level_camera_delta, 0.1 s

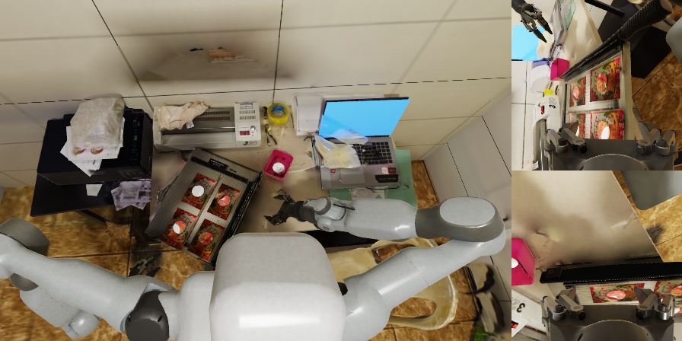R 64 1083 315, -57 76 31, -48 0 -88, 88. L -353 1106 112, 58 52 63, -22 84 -50, 89. Camera 1234, 1 92 40, 100 -1 0

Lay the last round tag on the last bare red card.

done
